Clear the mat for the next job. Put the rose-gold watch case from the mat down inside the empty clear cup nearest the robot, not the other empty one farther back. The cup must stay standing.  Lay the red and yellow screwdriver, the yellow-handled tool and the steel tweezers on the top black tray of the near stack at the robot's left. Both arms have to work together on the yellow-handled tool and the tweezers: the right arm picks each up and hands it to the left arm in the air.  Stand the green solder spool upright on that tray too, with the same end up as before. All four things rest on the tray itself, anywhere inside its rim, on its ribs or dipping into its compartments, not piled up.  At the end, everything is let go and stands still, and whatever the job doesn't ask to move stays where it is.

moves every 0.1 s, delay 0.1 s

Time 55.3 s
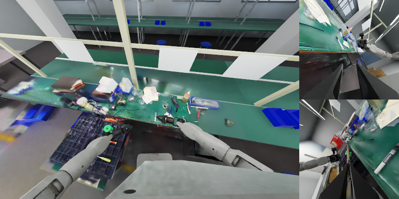C556 R513691330407514535531581549006e618638229 L459699310591503542526418449036e392627207 E500555

R457496489505493523496 L547491507504510481500
R467502494503496515496 L535497507502506487500
R467500493502496512496 L530498508501502495500
R471493494504495516495 L525497506
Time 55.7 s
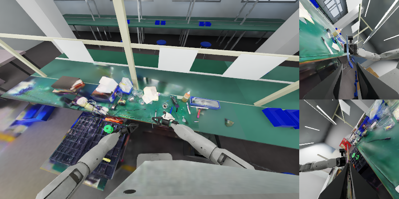C556 R499691323404491526506584554006e606643231 L474695312593484533506418443036e402635213 E500555

R479498501503497512496 L520500503
R481498500501498509496 L520499501
R487494499501499506496 L520500501
R494497502 L517500502
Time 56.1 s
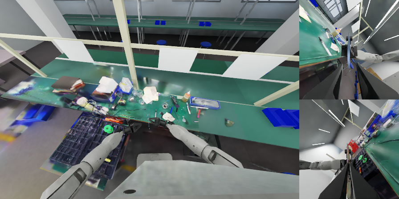C556 R494691323405478523494582556006e598646234 L481697312593485533507417444036e405636213 E500555

R498497502 L509499502e508506498
R500497502 L503499502e505504498
R500497502
R500497502 L501501499
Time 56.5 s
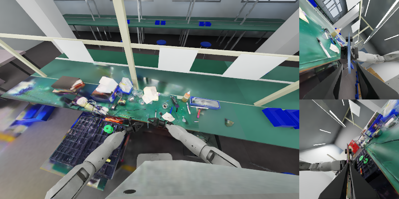C556 R493691323405478523494582556006e596646234 L483696314593485533507418443036e407638213 E500555

R500498501
hold
hold
hold
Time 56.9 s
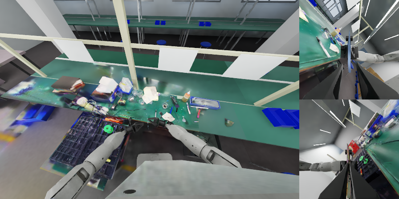C556 R493690323405477523494582557006e597646234 L484696313593485533507418443036e408638213 E500555

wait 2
L506502499
L513503499
L517503500
L518501500
L512500501
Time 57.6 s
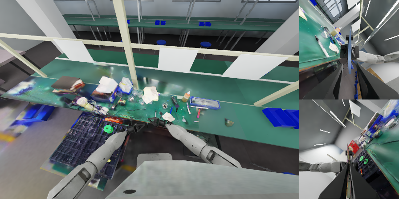C556 R493690323405477523494582557006e597646234 L488697313593485533507417444036e409639213 E500555

L509500501
L509501502
L509501502
L509501501
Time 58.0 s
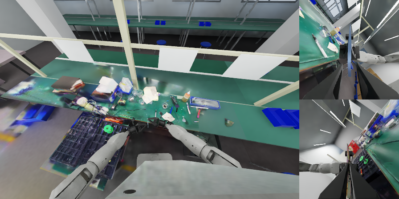C556 R493690323405477523494582557006e597646234 L491697313593485533507417444036e411640213 E500555

L508501502
L508500503
L509500503
L506500502500500500464
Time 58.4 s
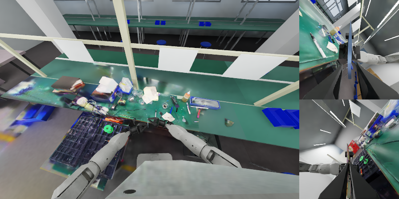C556 R493690323405477523494582557006e597646234 L494697313593485533507417445036e412640213 E500555

L503500502500500500464
L501500502501500500479
L501500502501500500490
L501500502501500500490
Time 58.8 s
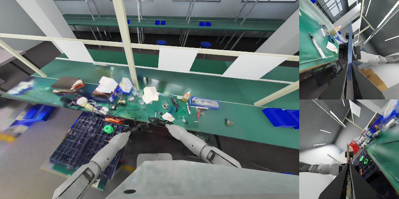C556 R493690323406477523494582557005e597646234 L495697313593486533507417444010e412640213 E500555

L501500501500500500490
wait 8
R500501500500500500525
R500502500500500500525
R500501500500500500518
hold
hold
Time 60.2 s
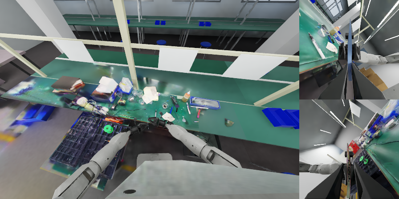C556 R493690323406477523494582557028e597646234 L495697313593486533507417444010e412640213 E500555

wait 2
R509501501 L489501499
R518502502 L478501499
R530504502 L461505492497497502491
R538504504 L446508489495493505491
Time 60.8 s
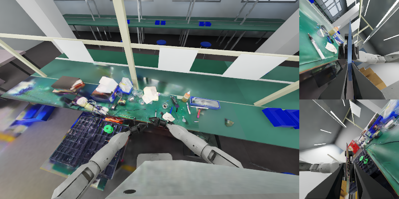C556 R498690324405477523494582557028e600645234 L490695314593485534507417444010e409638211 E500555

R532504503 L447516479490489508491
R517504501 L461517477488489508491
R511503499 L469514473487489508491
R505501499 L473511478488490507491
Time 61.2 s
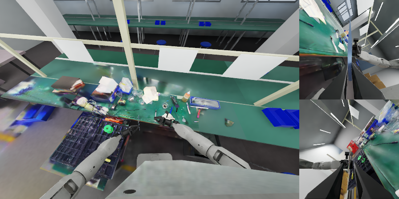C556 R508690326405477524495582558028e605643234 L472701308586502550525412460010e399632200 E500555

R503502499 L468510478488489507491e484483463
L467513479489489508491e487483466
L465514476487487509491
L473514473488489507491
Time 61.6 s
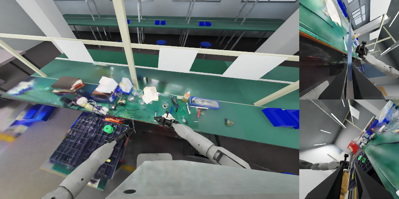C556 R508690325406477524495582557028e605643234 L459704303575519563540411479010e394625188 E500555

L469514473487488508491
L471512479489489508491
L467510478489488508491
L472511480490489507491
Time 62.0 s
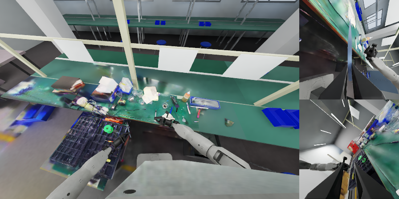C556 R508690325406477524494582557028e605643233 L447709295560538570552414503010e389617177 E500555

L462513473486485510491
L449520466480480514491
L439521460477476516491e496476467
L438523457476475516491e500481470
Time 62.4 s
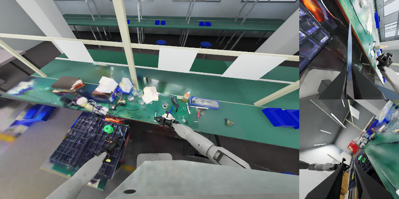C556 R508690325406477524494582557028e605643233 L428714285532564570561429536010e387610169 E500555

L442523457476474515491
L449524459478476514491
L453526466479477514491
L454528471479476515491
